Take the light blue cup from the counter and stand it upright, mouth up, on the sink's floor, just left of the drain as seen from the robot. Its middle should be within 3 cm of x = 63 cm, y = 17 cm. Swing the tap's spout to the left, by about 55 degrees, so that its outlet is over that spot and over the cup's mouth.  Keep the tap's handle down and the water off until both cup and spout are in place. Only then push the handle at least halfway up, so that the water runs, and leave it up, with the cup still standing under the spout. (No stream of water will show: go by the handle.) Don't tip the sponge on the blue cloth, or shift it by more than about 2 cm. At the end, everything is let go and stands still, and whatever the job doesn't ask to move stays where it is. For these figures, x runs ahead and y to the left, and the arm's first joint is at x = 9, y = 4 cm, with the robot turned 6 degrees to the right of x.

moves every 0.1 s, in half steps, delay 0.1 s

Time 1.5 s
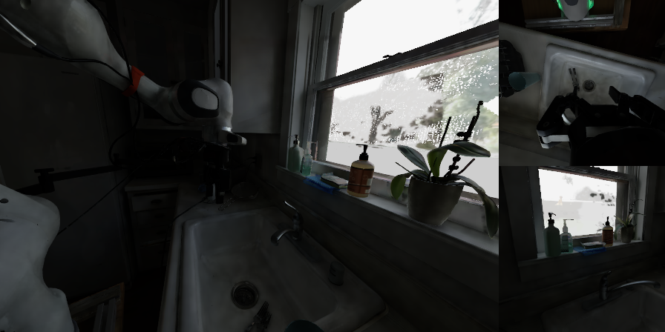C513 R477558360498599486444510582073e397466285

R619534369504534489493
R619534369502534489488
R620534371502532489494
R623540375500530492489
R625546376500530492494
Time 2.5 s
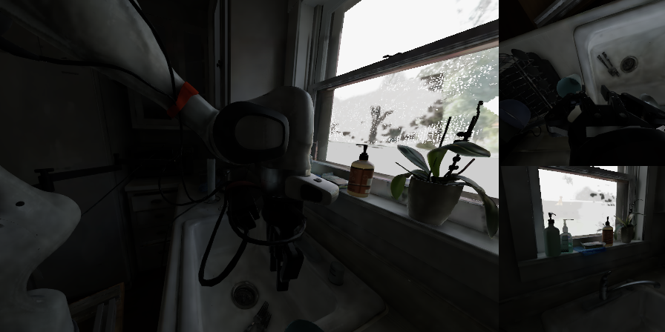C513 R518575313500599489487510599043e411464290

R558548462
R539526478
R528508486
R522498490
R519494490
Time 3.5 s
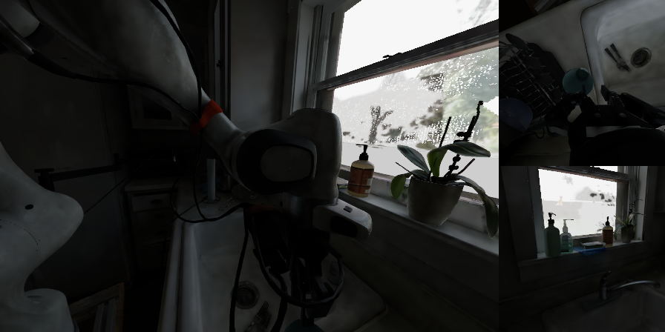C513 R527583306501599488489512599042e422464293

hold
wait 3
R500522498
R499544496
R497566494500500500494
R492580491500500502494
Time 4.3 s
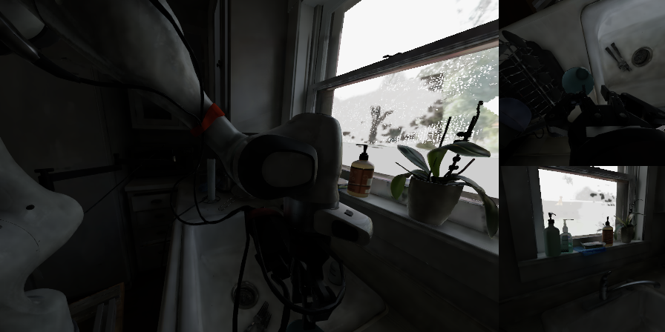C513 R527586306502599488488512599041e424464294

R493570493500500502486
R493554495500500500490
R495530497500500500467
R493512497500502500474
R493502497502502500478
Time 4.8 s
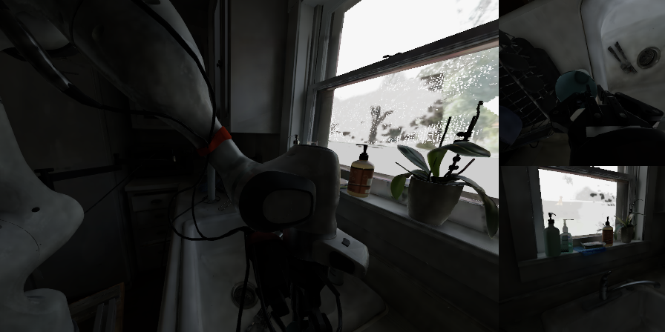C513 R527596306501599488488512598018e431465295

R494498499502502498488
R494498499
R492498500
R492498500
R492498500
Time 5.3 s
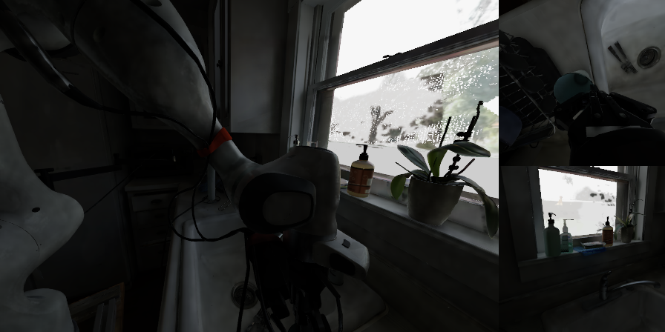C513 R528597306501599488488512599004e431465295

R492498500
R492498500
R494498501
hold
hold
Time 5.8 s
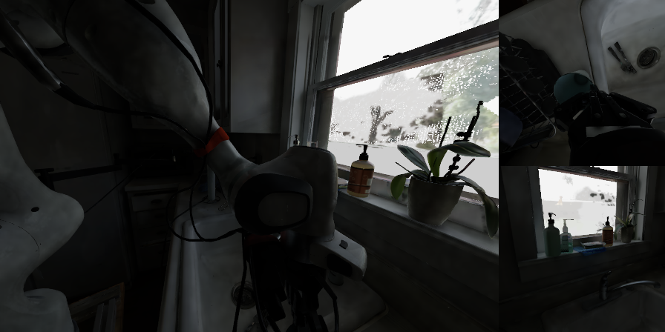C513 R526597305501599489488512599004e430465295

hold
hold
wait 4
R502474502
R501448504
R498418513
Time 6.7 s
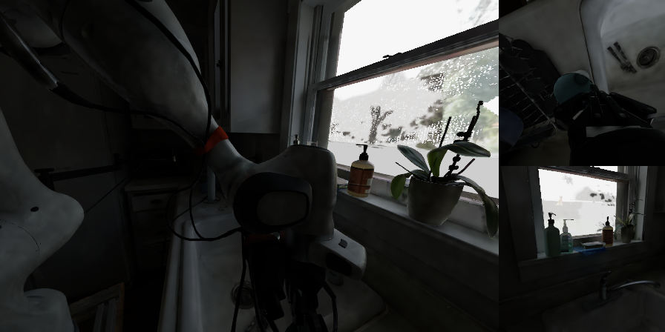C513 R527595305502599489489511599004e428465295

R490396520
R486406525
R485426525
R485458519
R488484512499500506497
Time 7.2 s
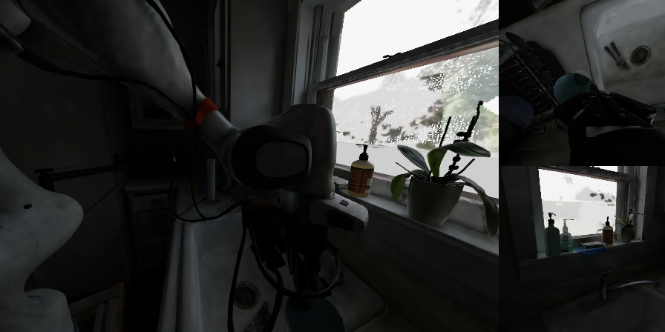C513 R527580308504599488489512599004e420464292

R491498508500500508497
R491502508500500508497
R493502507500500508497
R495500507499500506497
R500500508
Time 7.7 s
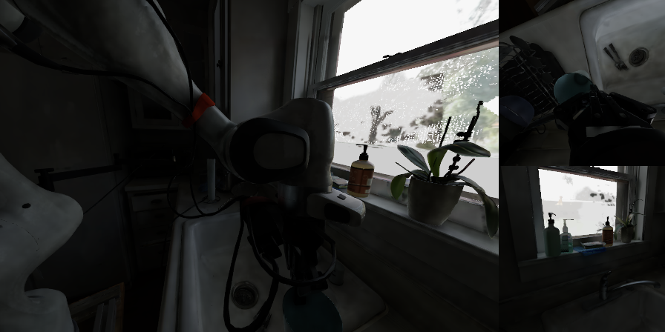C513 R525579308503599488488512599004e418464292

R501502506
R503502504
R502504502
hold
hold
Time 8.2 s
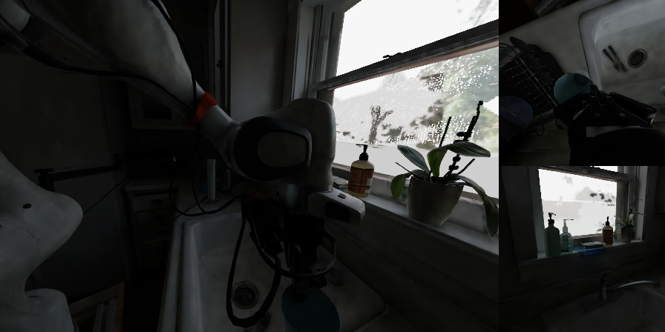C513 R525579309501599488488512599004e419464293

hold
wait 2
R488498521
R474500544502500500497
R450500587
R427502618504502501497
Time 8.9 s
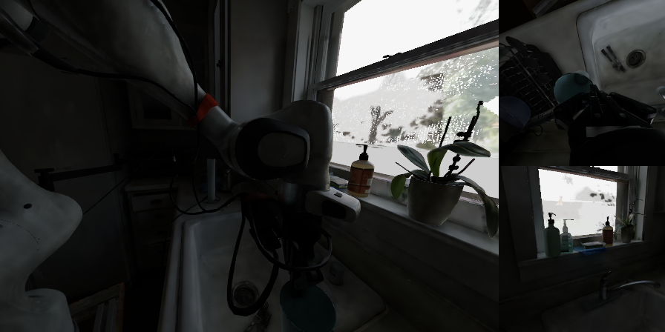C513 R525579313501599488488512599004e419464293

R411502639
R401500643504502499497
R403504643504502499497
R409510642
R421522641504502499497
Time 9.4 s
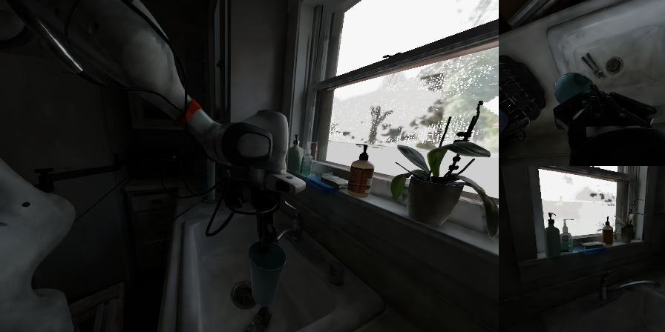C513 R510580342499600491488509599004e417464296

R432534643
R449550646504502501497
R467564655506502501497
R484578660506502501497
R496588662506502501497
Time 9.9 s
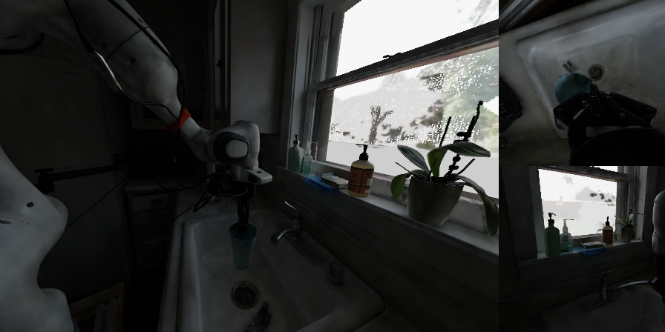C513 R496586371499600493487507599004e421465303

R507598662506502501497
R514606660
R520620649504502499497
R521632643
R523652618
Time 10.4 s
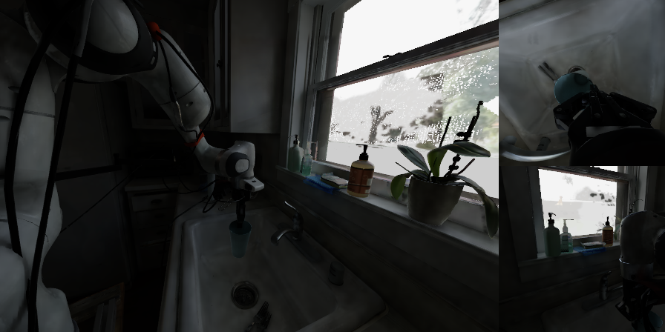C513 R493603399497600496488504599004e439472320

R521666600504500497497
R523666565
R524658540
R525624522
R523592512501500494497
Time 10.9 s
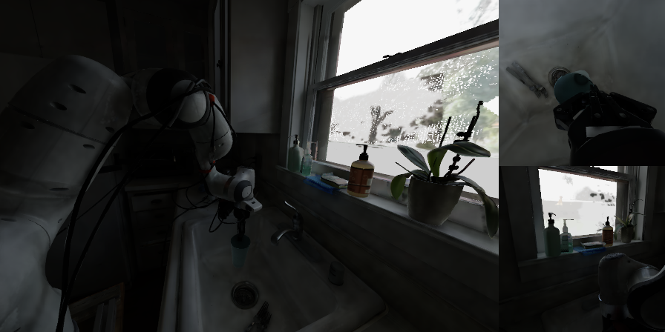C513 R493632413495600497489503599004e455488336

R520558510501498494497
R518536509503498493497
R516518507502498491497
R515508503502498491497
R513504502500498492497
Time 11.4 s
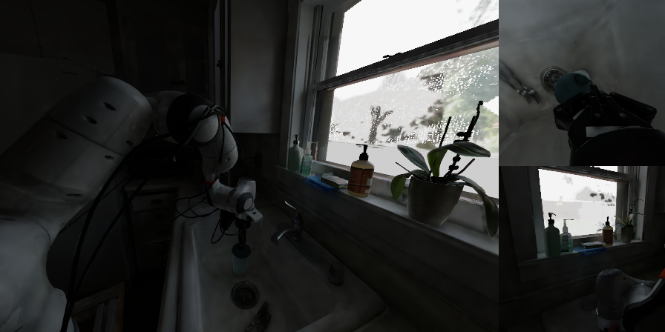C513 R494642415494600497489503599004e459496341

R512502500501498494497
R512502498501498494497
R512502498501498494497
R510502498501498494497
R504502499
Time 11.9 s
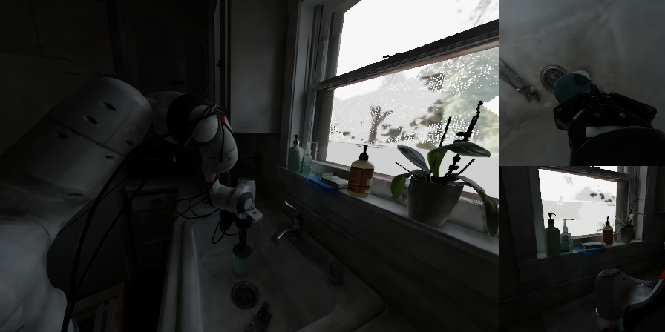C513 R495642415496600497488503599004e459496342

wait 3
R499500496
R499500496
R499500496
R499500496
R499500496
R499500496
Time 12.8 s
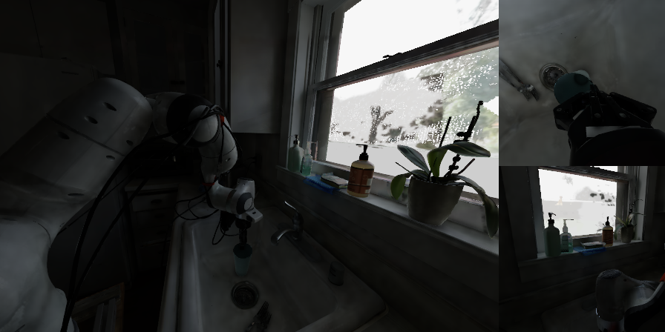C513 R495642415498600497488503599004e458496342

hold
hold
hold
R499500496500500502527
R499500496500500502527
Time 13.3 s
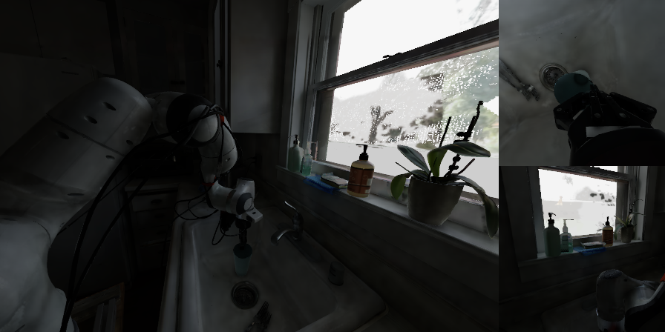C513 R495642415498600497488502599005e458496342

R499500496500500502524
R500498502500500500514
R501496506502500500505
R502496508
R501496506
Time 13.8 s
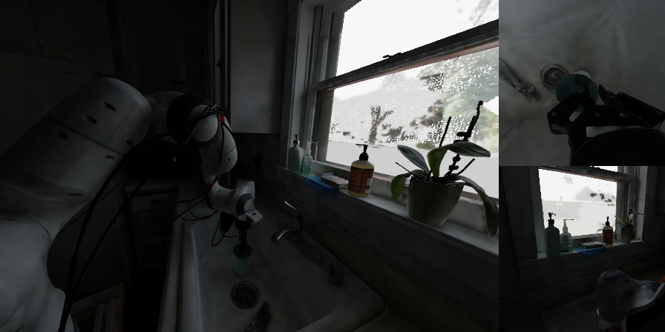C513 R495643414498600497488503599030e458496342

R499496504
R499496504
R498496502
R498498502
hold
R500476498
R501454496
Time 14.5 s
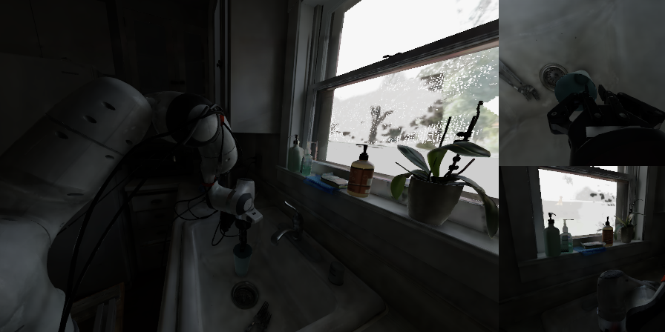C513 R495642415498600498488502599030e458495341

R504406489
R502368479
R505342462498500500500
R506328446498500498500
R511336418497500496492
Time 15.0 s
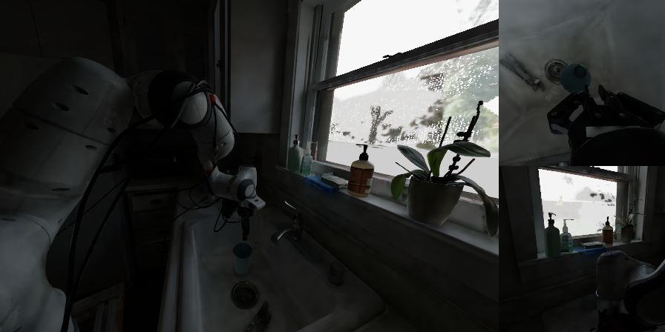C513 R499624416500600500489500599030e453487335

R513348398498500498492
R516358383498500498488
R517364379498500498493
R519368378498500498489
R522368380500498498494
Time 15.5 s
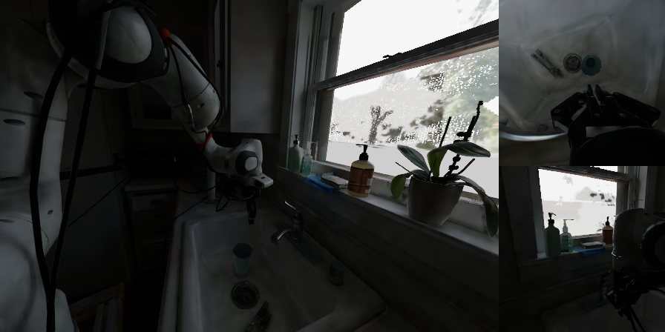C513 R505598402504600500489501599015e441473320

R532376378500498498489
R541384376502500498493
R559404375502500498493
R572422374502500498500
R588450377502498498500
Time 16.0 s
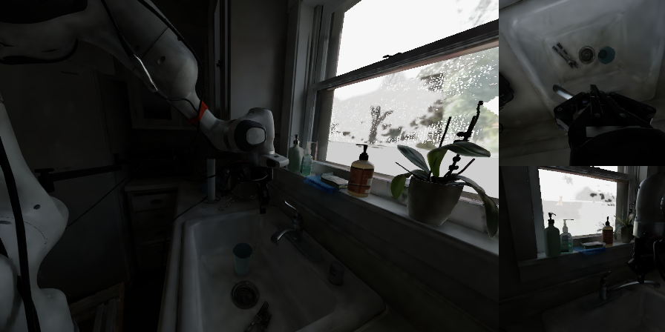C513 R516573378509600500489501599001e427465305

R599474381502498498500
R593526399502498498500
R588568420502498498500
R563598455502498498500
R539616482502498498500
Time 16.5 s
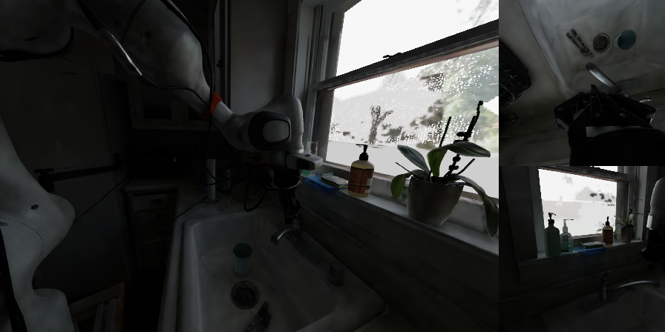C513 R533571356512599501490500599000e427465301

R520600500
R513576504
R511542502
R510518500
R510506500
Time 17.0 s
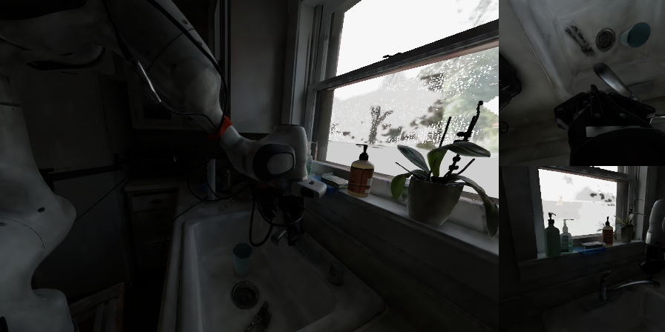C513 R535586355512599502490499599000e435467304

R510504500
R510504498
R510504498
R508504498
R508506498
R506506499
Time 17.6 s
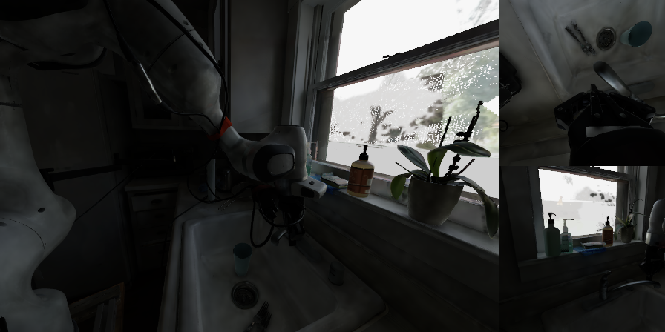C513 R536586355513599502489500599000e435467304

R504504499
R504502501
hold
hold
hold
hold
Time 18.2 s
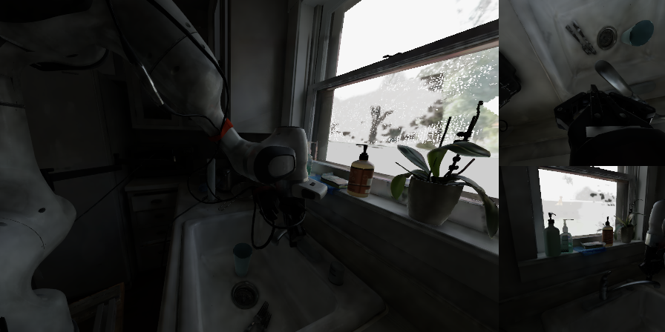C513 R536587355513599502489500599000e436467304

hold
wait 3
R479500508500500498500
R458500516501502494500
R428500536500502492500
R400498552502504487500
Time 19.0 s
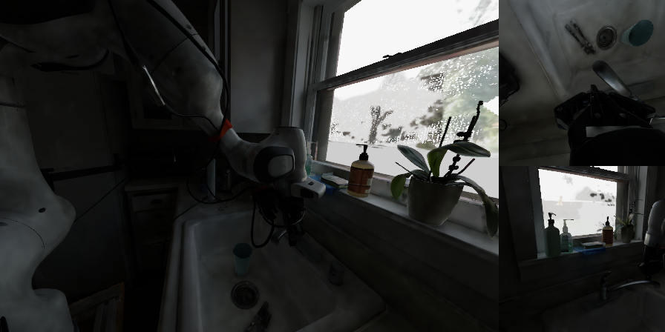C513 R535587357514599502488500599000e435467305

R384492565503504485500
R379488572503506483500
R389488578503506483500
R400490582503506483500
R415492590503506485500
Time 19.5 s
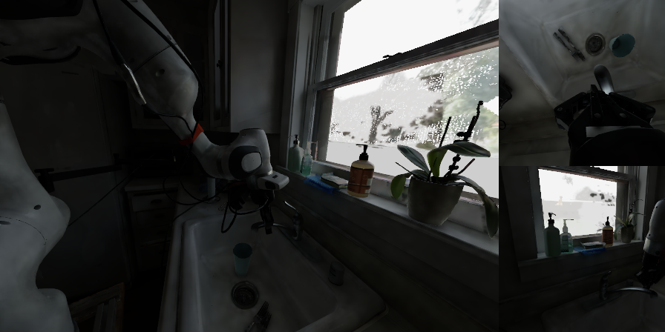C513 R520588371521598501489501599000e428465305

R427494596505508485500
R444496598505508485500
R458498602504506487500
R476500586504506489500
R489504569503506493500
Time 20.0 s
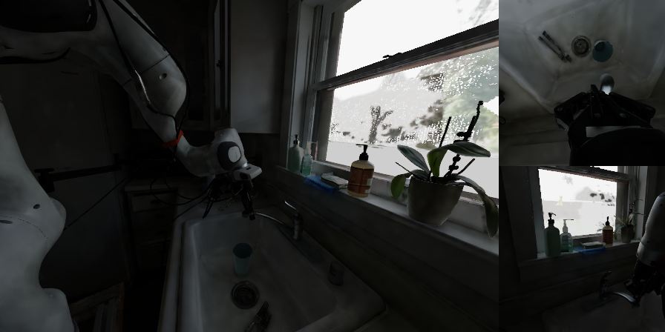C513 R505586391532595503490501600000e425465308

R497506539502506498500
R501504518
R501502506
hold
hold
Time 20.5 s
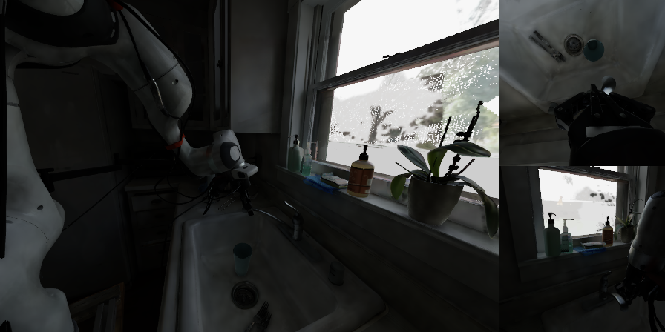C513 R505587398534594504491499600000e428467311

hold
R497500496
hold
hold
hold
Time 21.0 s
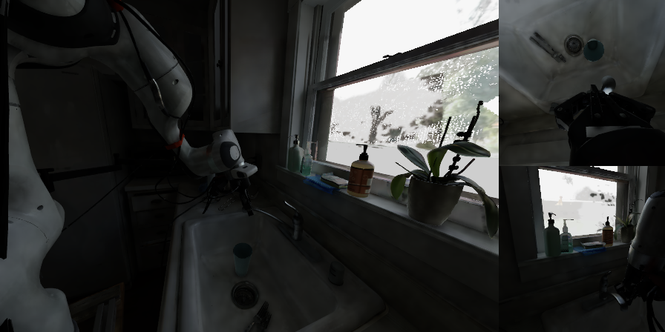C513 R504587398534594503493499600000e428467311

hold
hold
R511484494500500498500
R520468490499500496500
R554454494500498492500
R582446494500498488500
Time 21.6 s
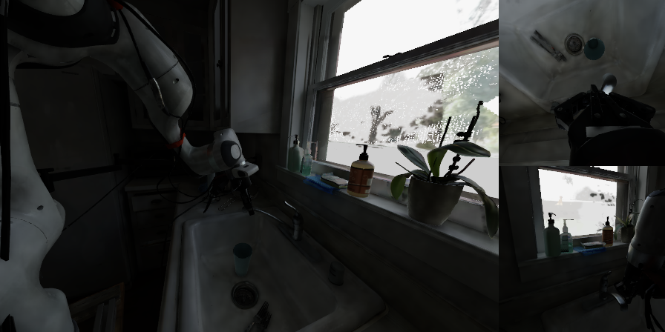C513 R506585398535594502494500600000e429467311

R609460504499496486500
R623480515499496486500
R612502523500496490500
R599516530500496492500
R573518529
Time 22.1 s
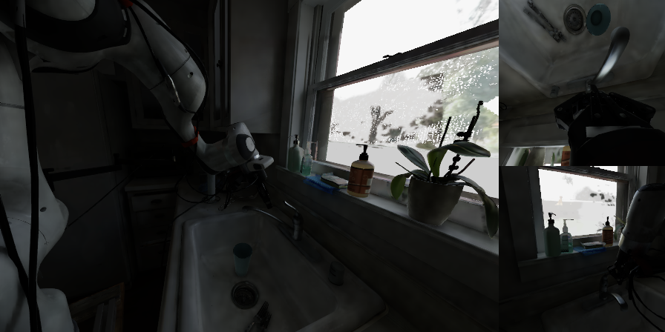C513 R525578398543590502494501600000e434468312

R552514529
R531508523
R516502517
R508500511
R503500507
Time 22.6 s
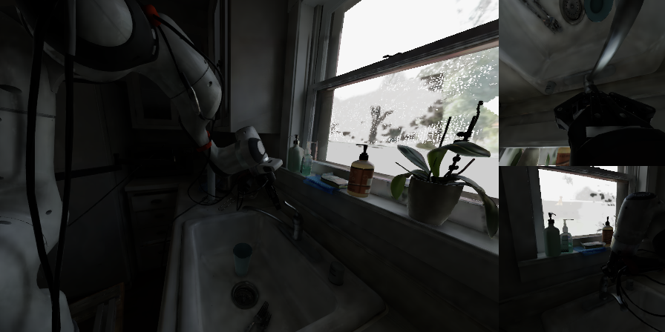C513 R533580401544590502494501600000e441471316

R503500506
R501502506
R501502506
R501502506
R501502504
hold
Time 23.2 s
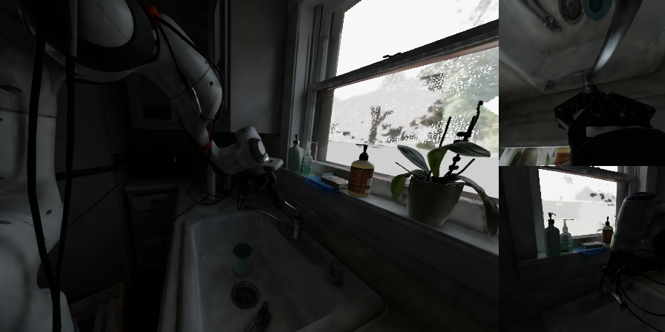C513 R534580401545589503494500600000e441471316

hold
hold
R504494499
R510488500
R515484501
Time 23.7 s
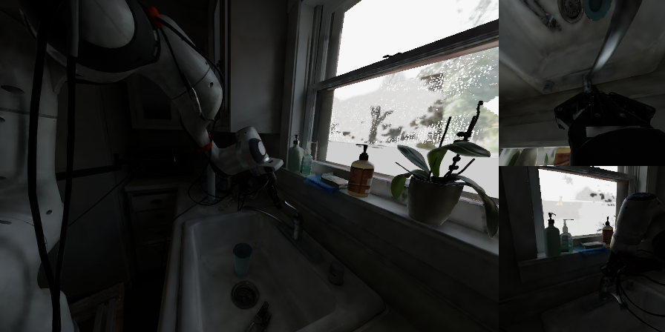C513 R534580402545589504493500600000e441471316

R518480501
R518482501
R518484501
R526480499
R535474501
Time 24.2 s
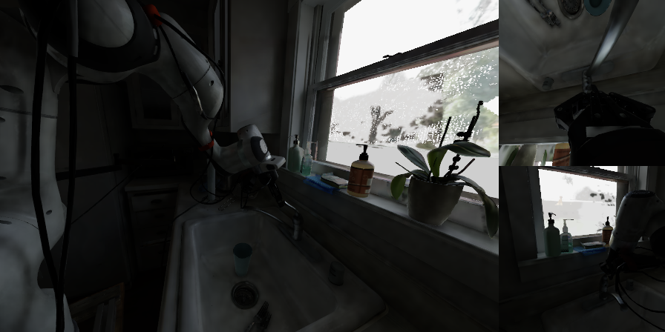C513 R536578402546589504491500600000e441471316

R547470501
R555466502
R557466501
R549474501
R526488499
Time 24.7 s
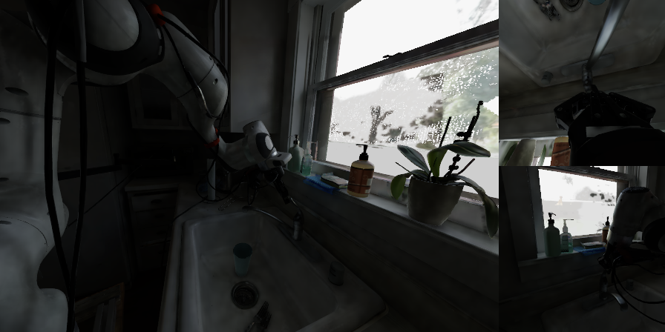C513 R543574403547588505491499600000e443472316

R512496500499504504500
R504498497499504504500
R501498496499504504500
R501498496499504504500
R501498496499504504500
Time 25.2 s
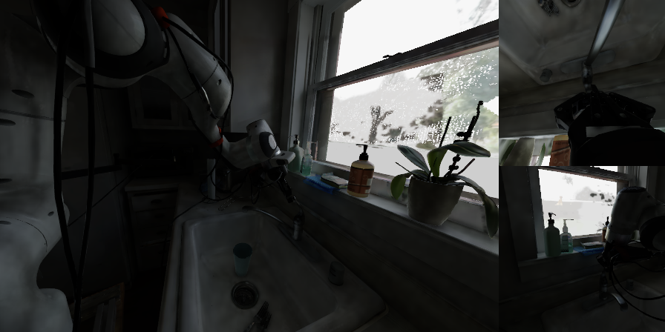C513 R545573403547588505491499600000e444473317

R499498496
hold
hold
hold
hold
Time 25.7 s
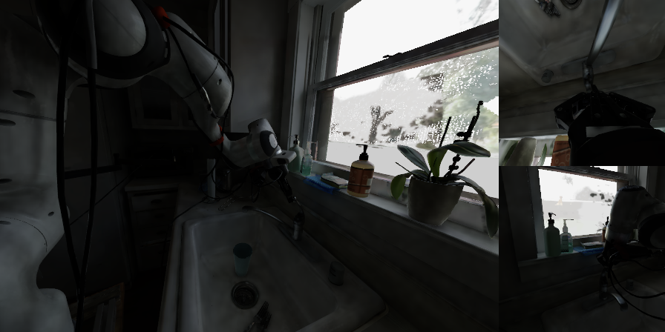C513 R546573403545589504493500600000e445473317

hold
hold
R477490498
R457480498
R419454493498500500540
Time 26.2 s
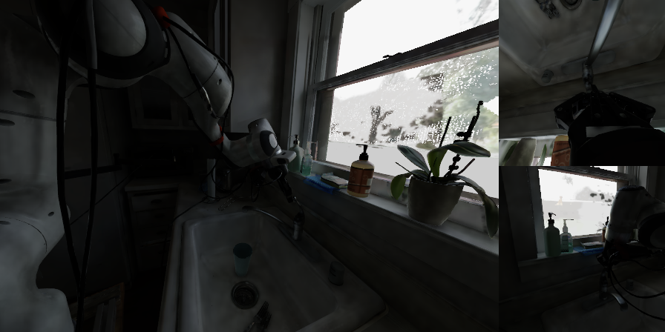C513 R545572403545589504493499600000e444472316

R389430485498500500540
R377420477500500498540
R378420468499500496540
R404440466499500496540
R426460465498502498540
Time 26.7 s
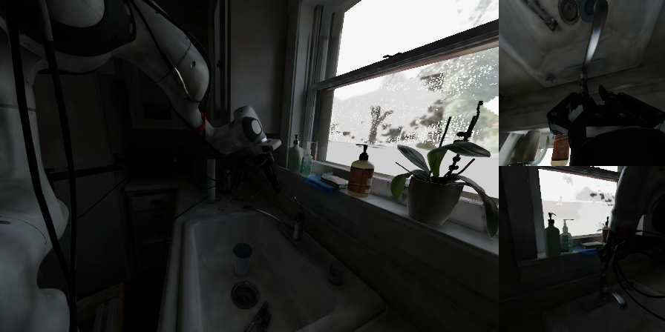C513 R529561405544590504492499600036e433468312

R456482470498502498540
R475494476500502500538
R484502481500502500529
R489502484500502500520
R489500486500500498510
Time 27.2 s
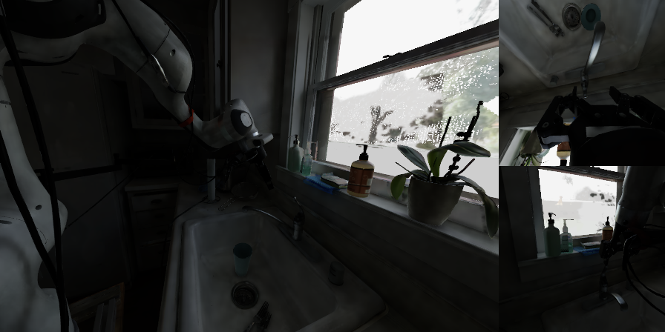C513 R523558403544590503492500600083e426466309

R491498485
R491498487
R494496491
R495496497
hold
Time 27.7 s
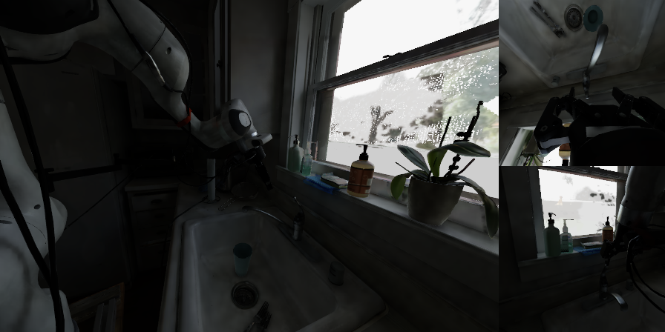C513 R522558401545589503493501600088e425465308

hold
R503502506
R505502505
R505502505
R503502504
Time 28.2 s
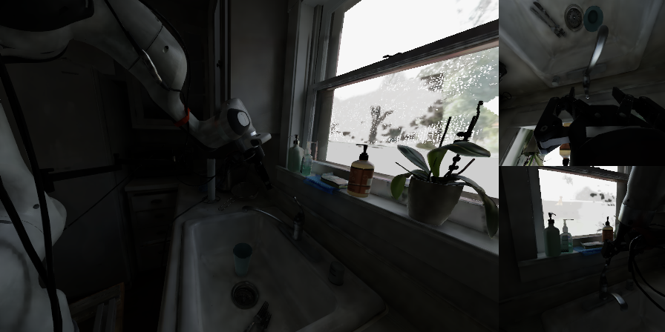C513 R521557400545589503492501600088e424465307

R503502504
R503504504
R503504504
R502504502
R502502502
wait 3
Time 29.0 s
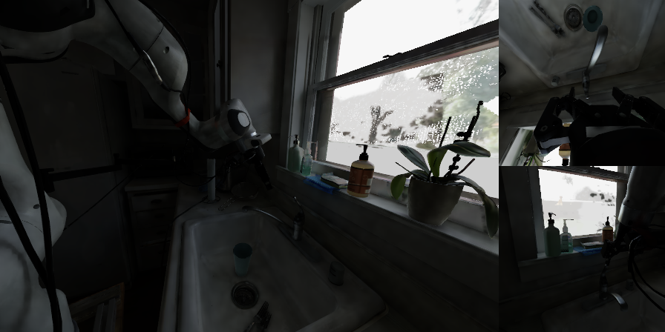C513 R521558401545589503492500600088e424465307

hold
hold
hold
hold
hold
